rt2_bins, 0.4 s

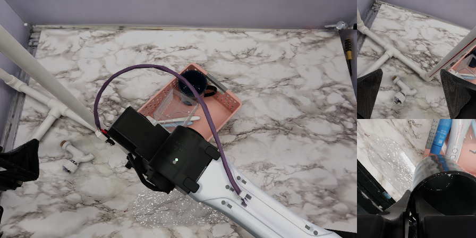R 234 41 189, 15 30 -94, 87 -48 -2, 7. L 255 335 273, 98 6 -20, 11 -96 27, 86. Camera 148 0 756, 34 1 -94, 2 -100 0

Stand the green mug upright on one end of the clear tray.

0 95 144 122 128 130 147 255 128 128 128 128 128 128 0
